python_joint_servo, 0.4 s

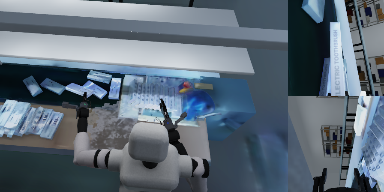R joints -13 17 -23 -121 97 -11 -13, 467 -61 255, 94 35 0, 0 1 -100, 60. L joints -11 39 -2 -68 -115 4 17, 574 561 103, 88 24 -40, 44 -12 89, 29. Camera -182 27 1341, 54 3 -84, 8 -100 2
right.servo_j([-0.226, 0.304, -0.402, -2.112, 1.700, -0.184, -0.227])
right.gripper.move(0.060)
left.servo_j([-0.185, 0.683, -0.032, -1.184, -2.000, 0.064, 0.291])
left.gripper.move(0.029)

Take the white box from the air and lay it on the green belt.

right.gripper.move(0.061)
left.servo_j([-0.337, 0.700, 0.017, -0.932, -1.964, 0.130, 0.220])
left.gripper.move(0.000)
